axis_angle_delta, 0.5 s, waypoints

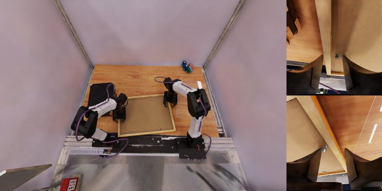R 292 -175 28, -1 -4 -100, -20 -98 4, 57. L 159 217 23, -2 6 -100, 13 -99 -6, 47. Camera -167 14 959, 51 2 -86, 1 -100 -2

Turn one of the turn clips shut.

right position: 0.0 0.0 -0.5; rotation: -0.38 0.85 0.38 0.8; gripper: 5.8
left position: 0.0 0.2 -0.4; rotation: -0.31 0.75 -0.58 0.7; gripper: 4.8
